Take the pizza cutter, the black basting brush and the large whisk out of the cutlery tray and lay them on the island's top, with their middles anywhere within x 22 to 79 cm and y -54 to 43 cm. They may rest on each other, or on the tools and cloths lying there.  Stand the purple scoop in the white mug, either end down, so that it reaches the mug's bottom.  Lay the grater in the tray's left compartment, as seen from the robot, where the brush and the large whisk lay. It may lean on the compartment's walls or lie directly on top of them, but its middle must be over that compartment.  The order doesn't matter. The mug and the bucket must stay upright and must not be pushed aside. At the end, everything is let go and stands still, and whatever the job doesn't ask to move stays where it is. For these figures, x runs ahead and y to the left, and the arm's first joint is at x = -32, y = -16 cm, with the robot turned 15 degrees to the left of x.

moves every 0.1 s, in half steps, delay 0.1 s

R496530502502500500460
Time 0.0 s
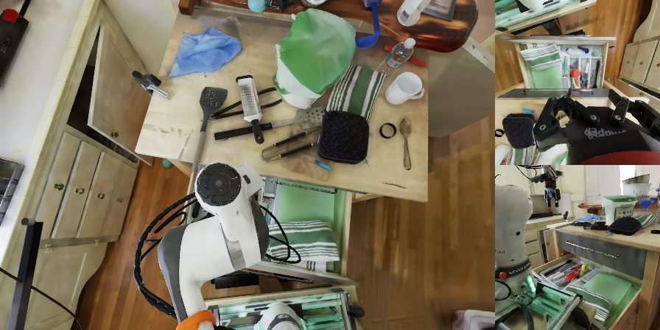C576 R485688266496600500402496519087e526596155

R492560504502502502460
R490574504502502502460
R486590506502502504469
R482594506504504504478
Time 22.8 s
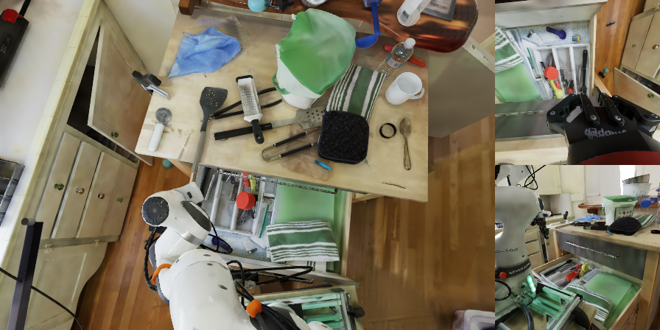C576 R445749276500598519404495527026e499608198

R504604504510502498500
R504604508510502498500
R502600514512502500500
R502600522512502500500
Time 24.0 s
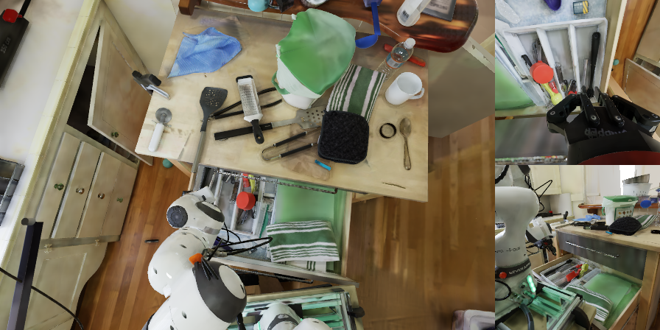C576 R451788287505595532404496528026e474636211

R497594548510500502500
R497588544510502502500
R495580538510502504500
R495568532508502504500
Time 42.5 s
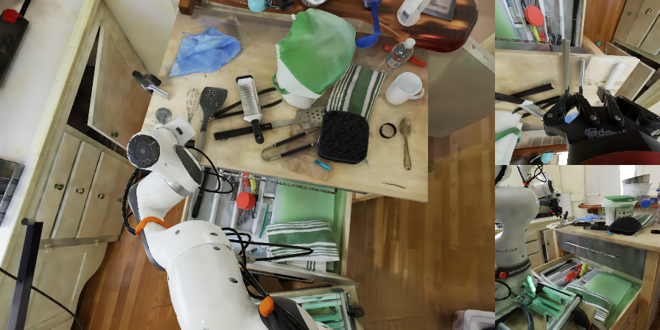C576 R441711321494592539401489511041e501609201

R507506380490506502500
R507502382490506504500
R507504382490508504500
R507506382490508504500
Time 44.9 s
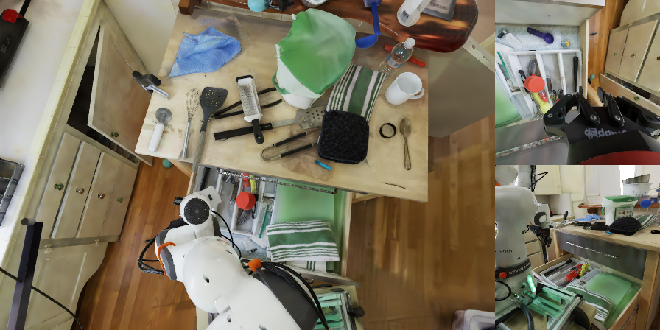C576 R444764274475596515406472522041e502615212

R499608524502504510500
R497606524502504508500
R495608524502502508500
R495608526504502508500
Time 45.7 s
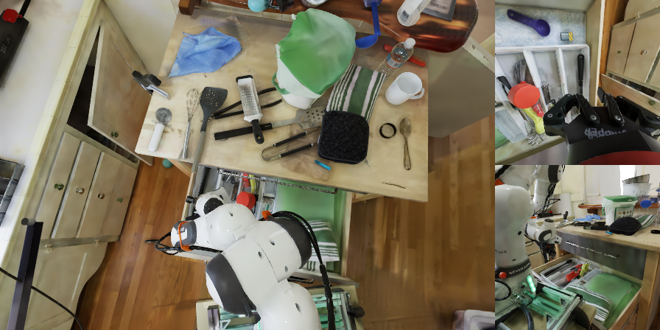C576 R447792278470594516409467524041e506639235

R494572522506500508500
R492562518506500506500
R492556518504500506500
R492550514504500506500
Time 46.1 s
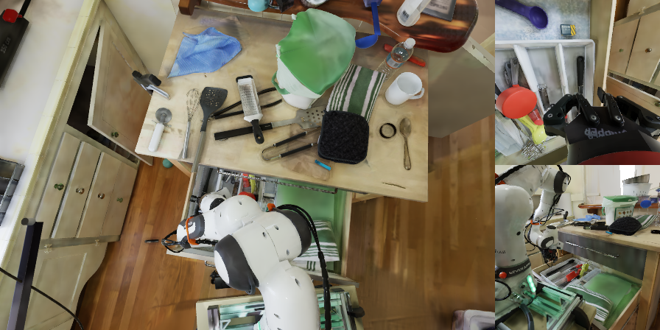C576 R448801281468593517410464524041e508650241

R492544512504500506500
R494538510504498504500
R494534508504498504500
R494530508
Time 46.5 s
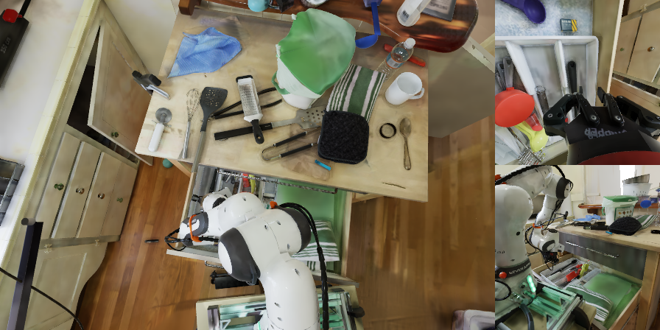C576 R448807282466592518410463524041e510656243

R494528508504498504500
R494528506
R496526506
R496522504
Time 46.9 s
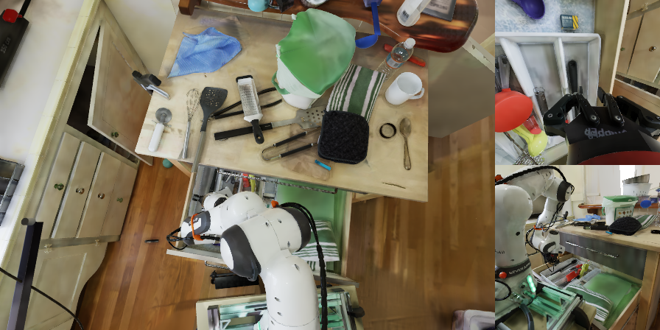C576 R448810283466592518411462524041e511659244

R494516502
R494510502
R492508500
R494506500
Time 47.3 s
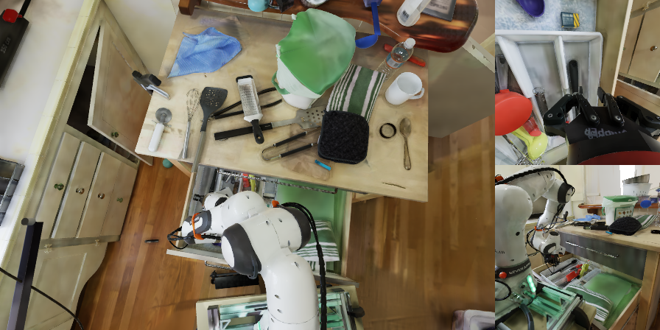C576 R448811283465592518411462524041e511661244

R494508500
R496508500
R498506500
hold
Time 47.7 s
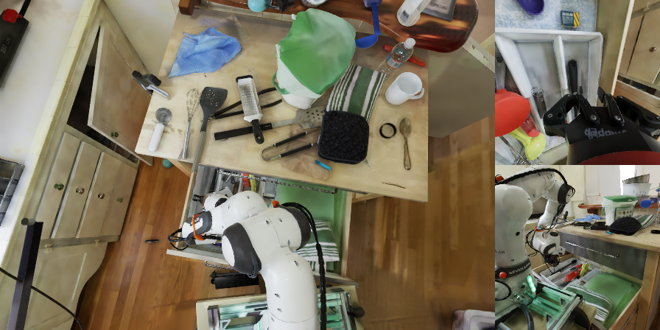C576 R448812283465592519411461522041e511662245

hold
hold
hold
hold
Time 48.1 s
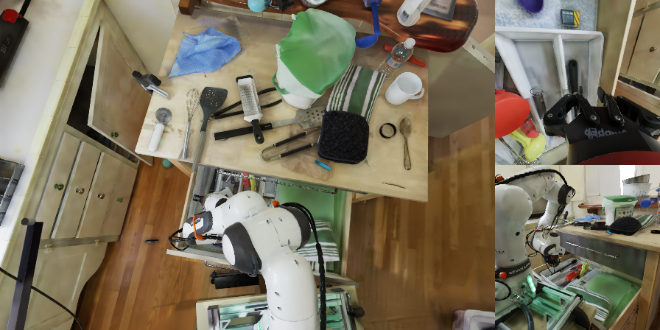C576 R448812283464591519411461522041e511663245

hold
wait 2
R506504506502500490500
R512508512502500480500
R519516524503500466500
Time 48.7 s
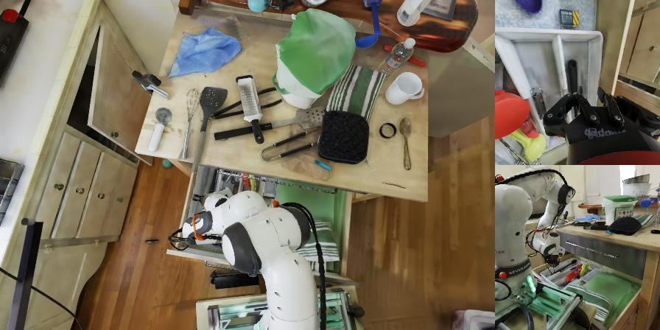C576 R448813284465592519411461522041e509662244

R521518532501500452500
R515512542501500448500
R507502548503500448500
R499518548505502460500
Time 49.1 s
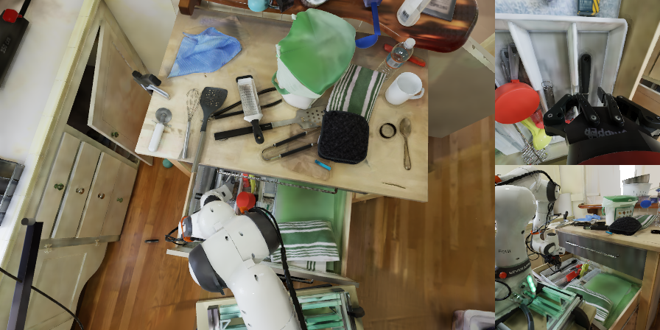C576 R453818287485597519404481522041e490661236

R503540544505502470500
R507568538502502482500
R515588536502504490500
R515584532500504494500
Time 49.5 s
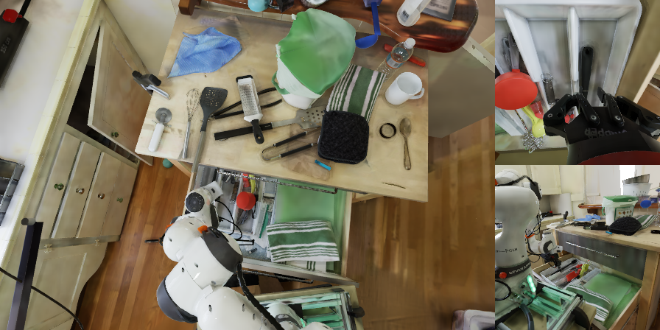C576 R452822291500598521402495521041e472665224

R507570530
R497544524
R490522520
R490506516
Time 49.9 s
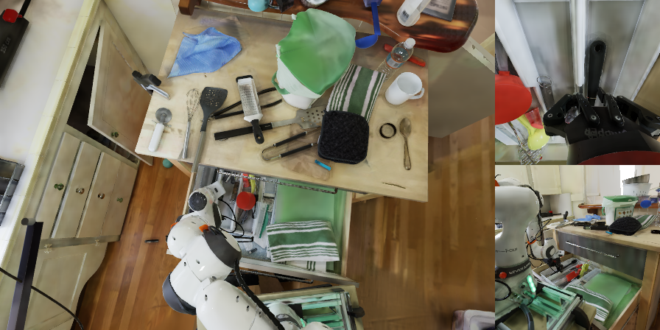C576 R455831293502598521402497522041e472675225

R492506510
R496508508498502500460
R496508506498502500460
R496508504498502500463
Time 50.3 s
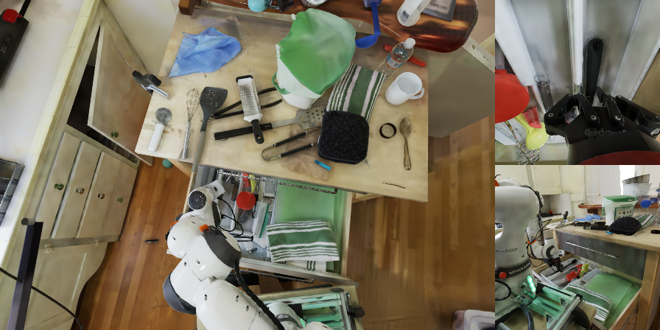C576 R454832294502598521402497522033e472676225

R498504504500500500472
R498502502500500500477
R500500500500498500477
R500500500500498500478
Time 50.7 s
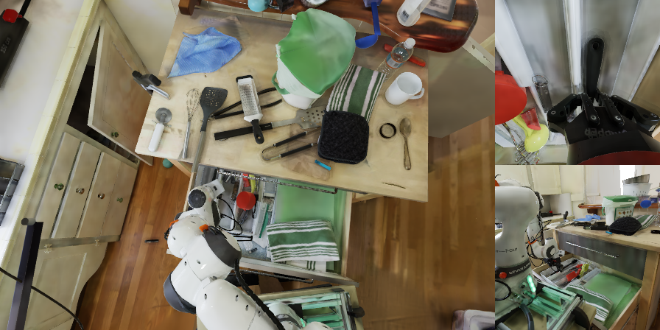C576 R454832295502598521403497523023e472677225

R502500500
R502500498
R502500498
R502500498
R500480494
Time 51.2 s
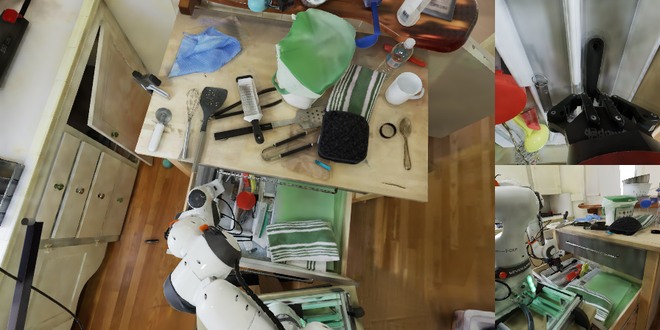C576 R454832295501598521403497523023e472677225

R500458488
R500428482
R499398476
R499386472
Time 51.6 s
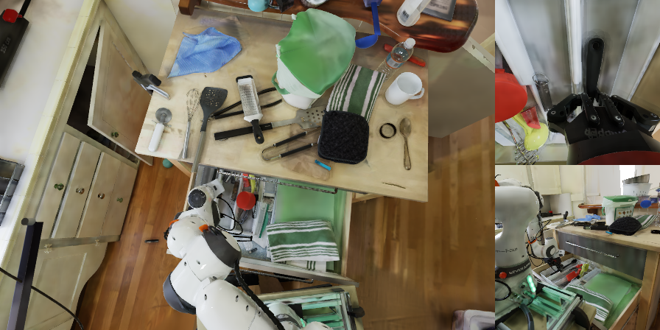C576 R454831295501598521403497522023e472675224

R501386470
R507410472
R513436474
R514456478
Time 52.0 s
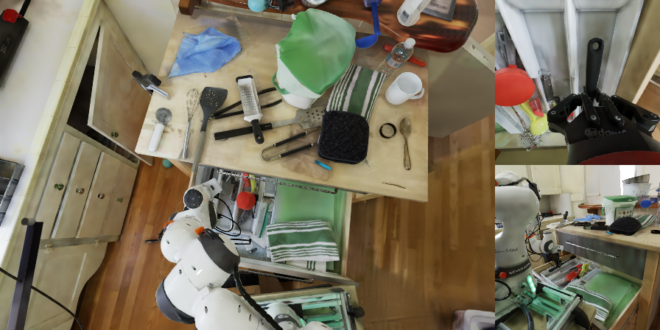C576 R452820294500598521403496522023e471665223

R514468480
R512474484
R510482488
R508490492
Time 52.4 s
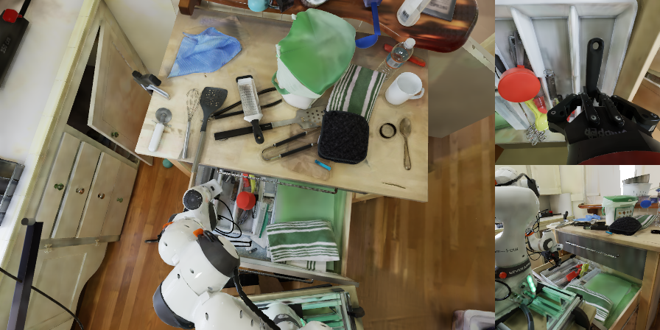C576 R453816292501598520403496522023e471661222

R504498496
hold
R498504504
R498504504
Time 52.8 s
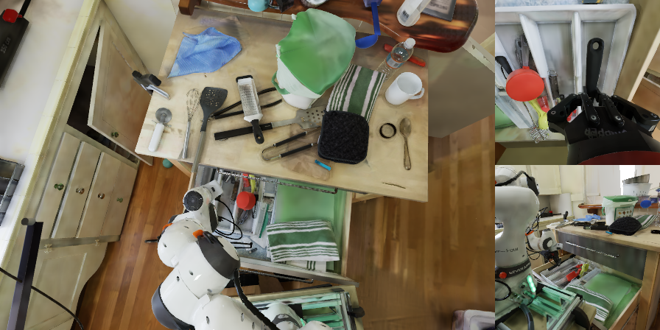C576 R454815291502598520403497522023e471659221

R498504506
R498506504
R498506504
R498506504
R498506504
R498506504
R498506504
R498506504
R498504504
R496504504
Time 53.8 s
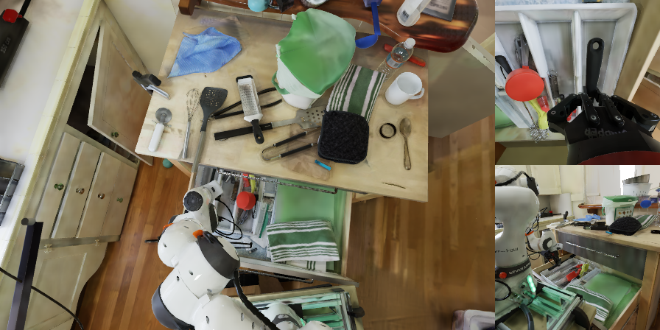C576 R454815291502598521403497522023e471659221

R498502504
hold
hold
hold
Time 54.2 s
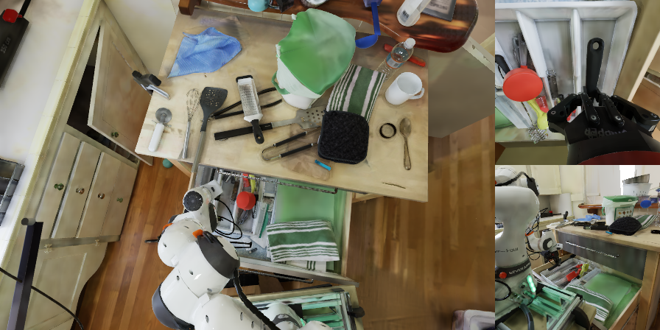C576 R453815291501598521402497522023e471660221

hold
R489494472
R477490445496498500490
R470486427
R462482405494496500490
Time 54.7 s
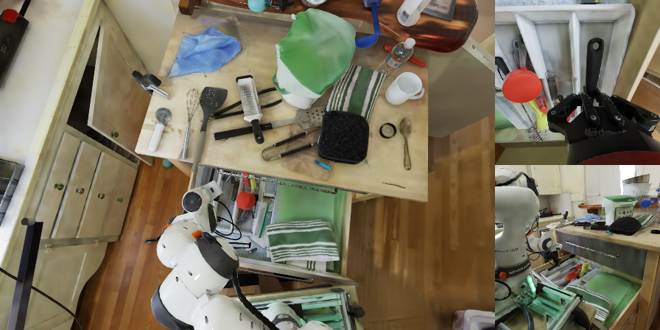C576 R452816289501598520402497522023e470660220

R462474395494496500490
R464466393492498500490
R466460393492498500490
R468456395492498500490
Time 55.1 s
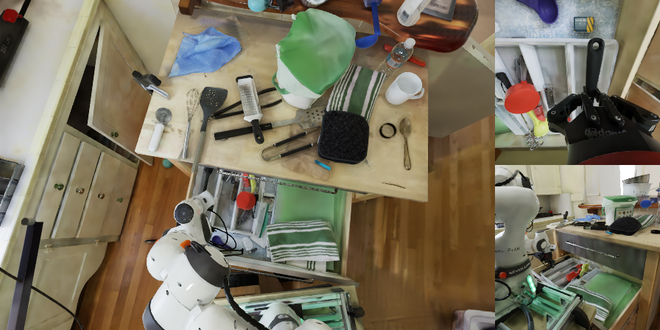C576 R445816277501598519402498519023e466658215

R466440399492498500490
R466426403494496500490
R466390421496494500490
R467358441496494498490
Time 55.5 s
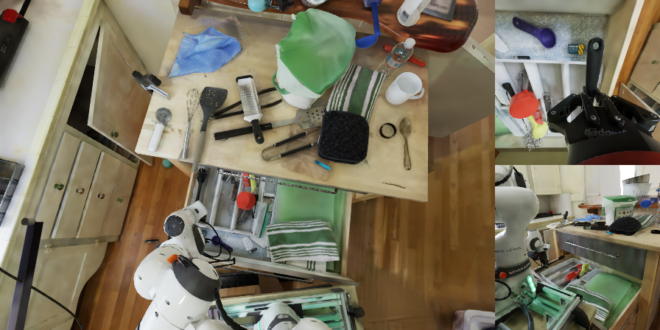C576 R438811266500598517401497516023e463651207

R471332457498494498490
R473320463498494496490
R491364462496496498490
R493370446494498496490
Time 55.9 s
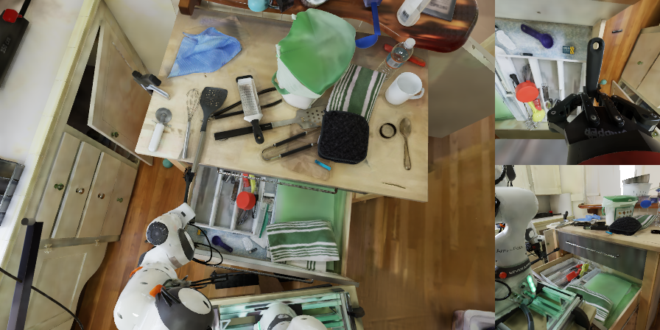C576 R429790264499598521401497512023e463638195

R493374436496498496490
R490360430496500494490
R482348422
R488338424494500498490
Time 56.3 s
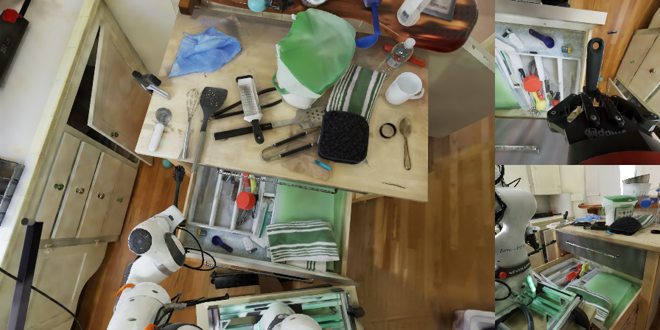C576 R424772260500597523401497510023e468626183

R498334432492500498490
R515334446488502500490
R525334457484502500490
R529336461482502500490
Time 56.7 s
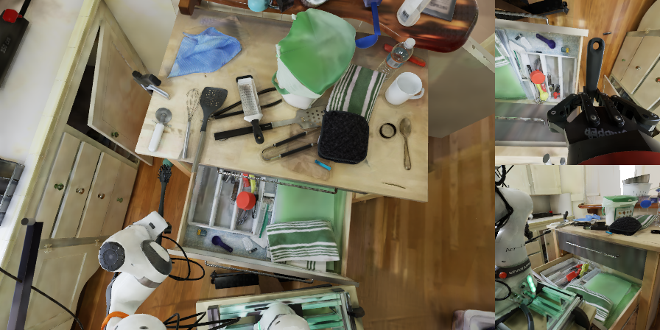C576 R419748256500597525401498510023e479613172

R529338463482502500490
R527344473482500502490
R522346484482500502490
R522370510484500502490
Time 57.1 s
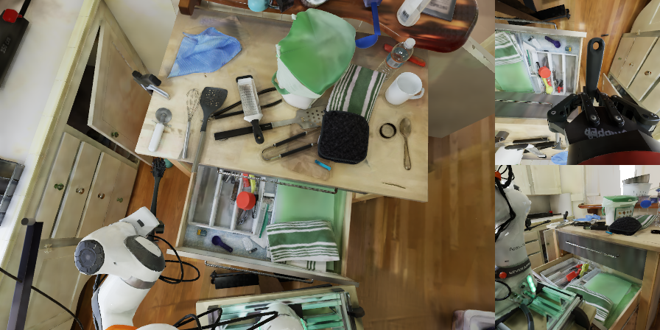C576 R420724256500597522401498511023e496603173

R521394532486500500490
R523430553490500498490
R523460567494496496490
R520480572494496494490
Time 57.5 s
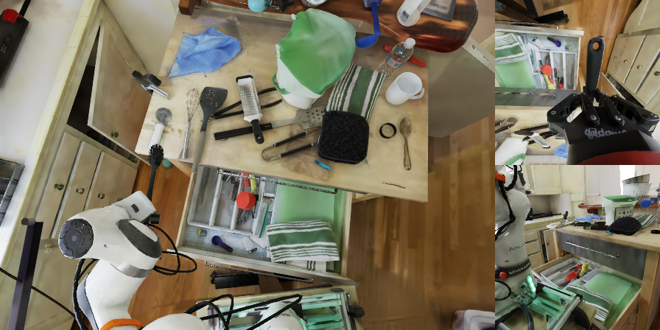C576 R422707264498598519401495513023e507599178

R518496578494496494490
R514508582496496492490
R510514584496494492490
R508520584496494492490
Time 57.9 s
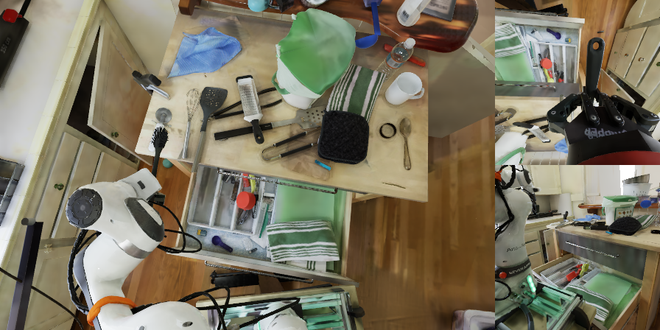C576 R425704277497598519401495513023e501601179

R508520586496494494490
R506520586496496494490
R506518588494496496490
R504516588494496496490
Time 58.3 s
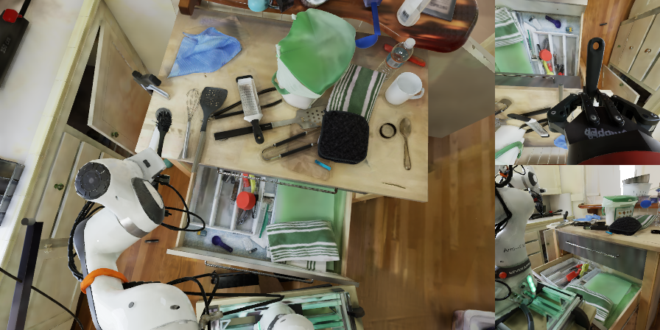C576 R428706291499598521401496513023e492606182

R502514588494496496490
R502514590494494498490
R500516590494494498490
R500516590494494498490
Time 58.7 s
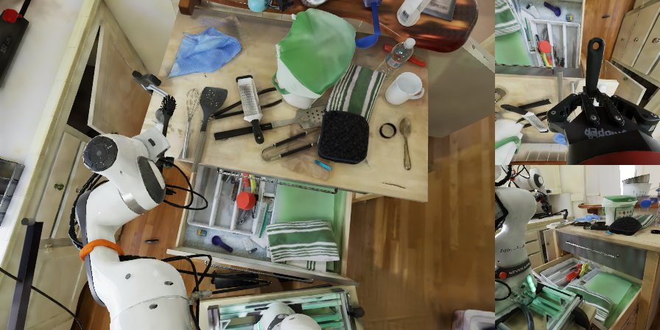C576 R430707305500598522401497513023e485612189

R500516590494496500490
R498514592494496500490
R496514592494494500490
R496518592494494500490
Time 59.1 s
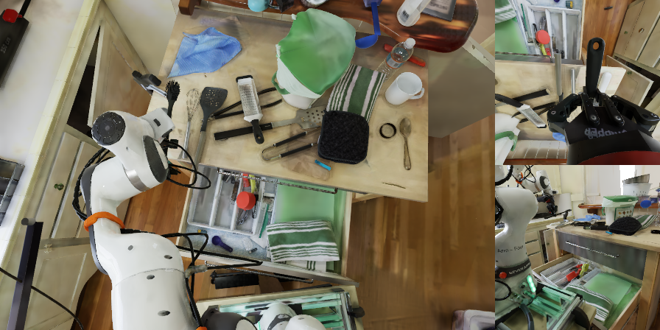C576 R432708319501597523401498513023e481619198

R496522594494494502490
R496524592494494502490
R494542576494494502490
R491554558494494502490
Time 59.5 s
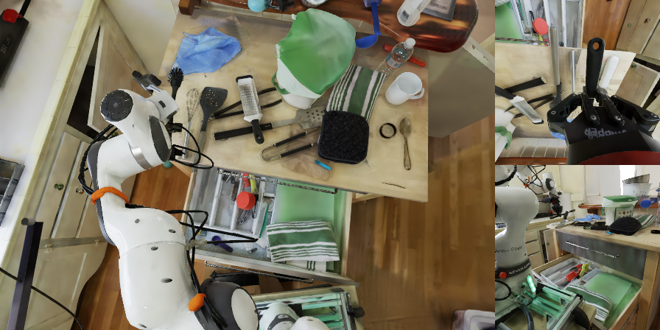C576 R434711333502597523401498513023e479628208

R487560540494494502490
R485554528494494502490
R486540520494494504490
R486530514494494506490
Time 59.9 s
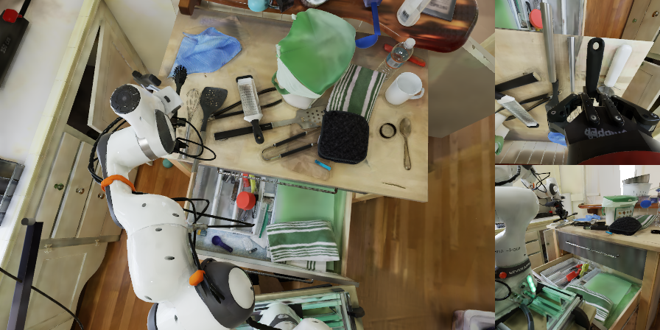C576 R435719340503597523401500513023e477635214

R488524508496494506490
R488520504496496506490
R488518504496496506490
R488518504496496506490
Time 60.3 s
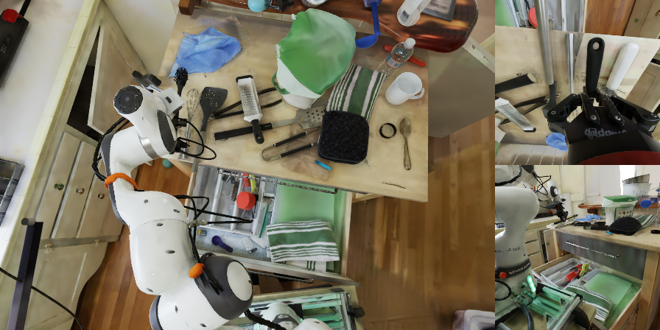C576 R434724341503597522401501513023e477638216

R488518504498496506490
R490518506498496508490
R488512504498496508490
R490506502498496508490
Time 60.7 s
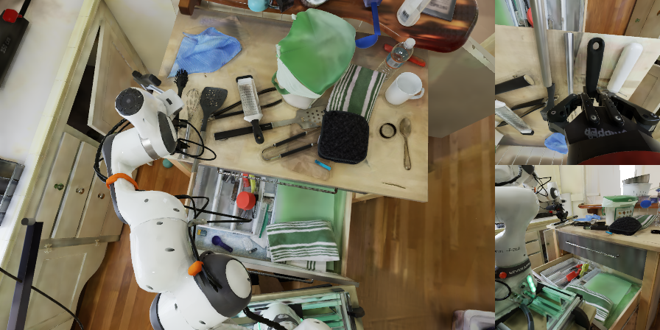C576 R434726341504597522401501513023e477640217

R490502502498496506490
R490500500496496506490
R490500500496496506490
R492500500496496506490
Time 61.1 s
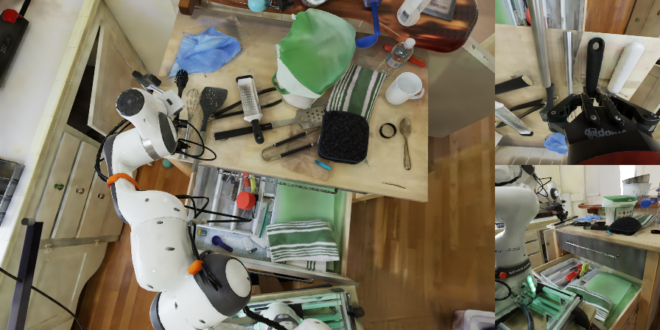C576 R434727341503597522401500513023e477640217

R494498500496496506490
R496498500
hold
hold
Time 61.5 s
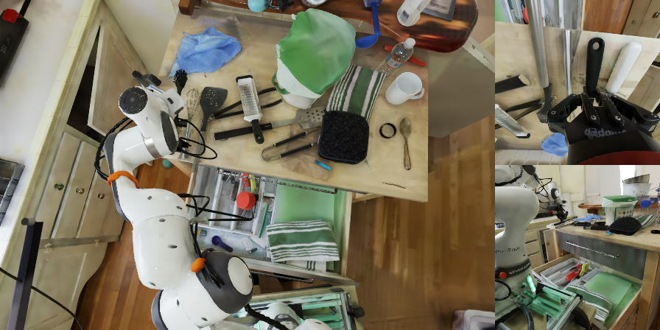C576 R433727341500598521401498511023e477640218

R498500494
R500500494
R500500496
hold
